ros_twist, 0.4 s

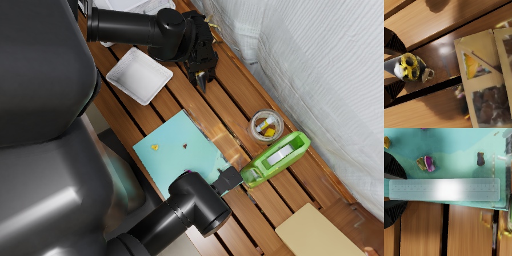R 177 -196 19, -1 0 -100, 16 -99 0, 30. L 382 141 25, -5 -20 -98, 97 -26 0, 33. Camera 149 -207 1104, 12 20 -97, 87 -49 0

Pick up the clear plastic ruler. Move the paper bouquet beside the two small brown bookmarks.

right_twist: {linear: {x: 0.002, y: 0.003, z: -0.001}, angular: {x: 0.01, y: 0.00, z: 0.01}}
right_gripper: {position: 0.000}
left_twist: {linear: {x: -0.001, y: 0.000, z: -0.020}, angular: {x: 0.00, y: 0.00, z: 0.00}}
left_gripper: {position: 0.029}
